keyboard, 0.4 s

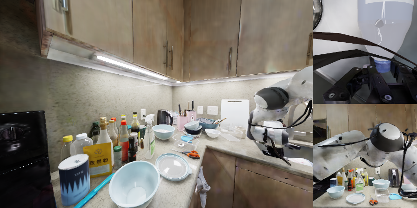R 880 508 609, 16 99 0, 3 -1 -100, 31. Camera 391, 0 7 100, 100 0 0

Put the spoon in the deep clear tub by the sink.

> a1 r9 z24
